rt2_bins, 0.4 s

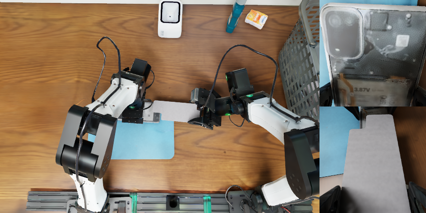R 289 -58 74, 8 79 -61, 98 -16 -9, 68. L 322 133 16, -1 2 -100, 99 -12 -1, 76. Camera 41 60 919, 31 -1 -95, -5 -100 0

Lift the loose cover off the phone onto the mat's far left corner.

0 129 108 142 128 126 128 105 134 127 164 119 103 120 94
